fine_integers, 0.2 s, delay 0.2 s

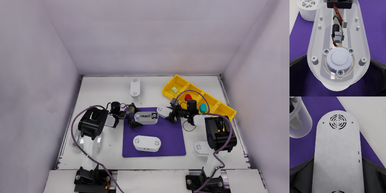R 409 -127 27, 37 82 -44, 91 -42 -2, 70. L 367 59 27, 5 -99 -12, -100 -5 4, 86. Camera -83 6 989, 55 3 -84, 4 -100 -1
40944,-12661,2704,-19144,-12020,-11815,7016,36692,5854,2705,13555,-12408,11568,8581

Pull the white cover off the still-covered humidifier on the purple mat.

40872,-12664,2631,-19170,-11990,-11742,8297,36629,5852,3012,13344,-12514,11516,8654
